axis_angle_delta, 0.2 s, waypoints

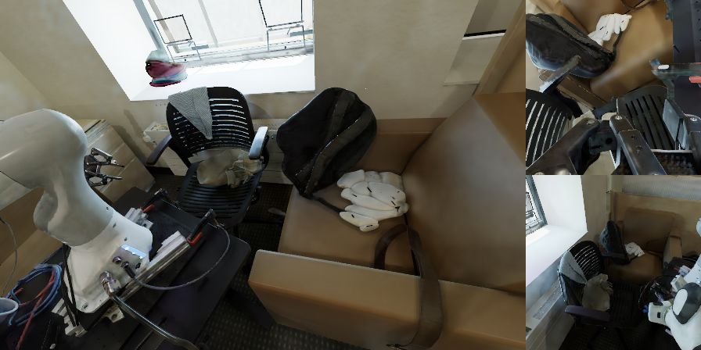R 163 236 105, 49 -74 -46, -78 -14 -61, 40. Camera 30 -551 533, 51 48 -71, 52 -83 -19

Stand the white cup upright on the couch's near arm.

position: -7.6 -3.6 -0.4; rotation: -0.25 0.94 -0.22 21.3; gripper: 4.0
